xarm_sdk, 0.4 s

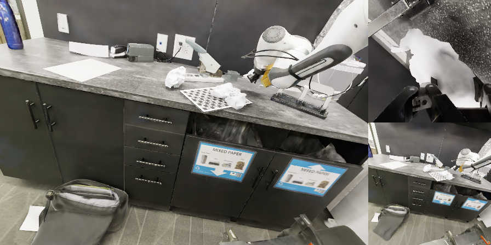R 841 -239 104, 60 -49 -63, -1 79 -62, 46. Camera 28 361 347, 81 -25 -53, -19 -97 17
arm.set_servo_cartesian([840.5, -239.4, 104.5, -135.5, 28.0, -154.4])
arm.set_gripper_position(442)

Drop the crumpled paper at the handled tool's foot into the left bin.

arm.set_servo_cartesian([828.7, -236.6, 105.1, -135.9, 27.2, -154.8])
arm.set_gripper_position(61)
